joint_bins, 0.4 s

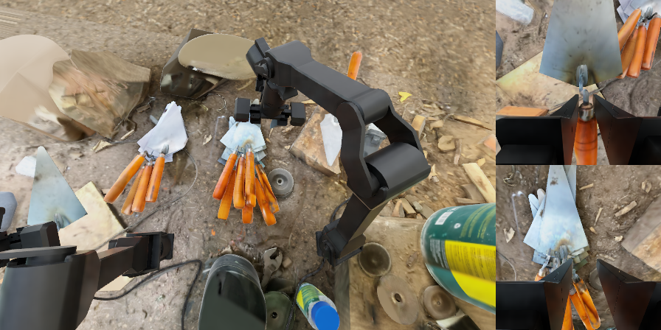R joints 25 116 88 -63 -2 28, 339 -62 157, -2 3 -100, -6 -100 -3, 30. L joints 92 79 60 -69 16 81, 39 456 219, 27 3 -96, 18 -98 2, 14. Camera 65 15 695, 27 -4 -96, -1 -100 4

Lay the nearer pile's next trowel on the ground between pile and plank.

163 117 107 135 134 158 88 128 128 128 128 128 128 0
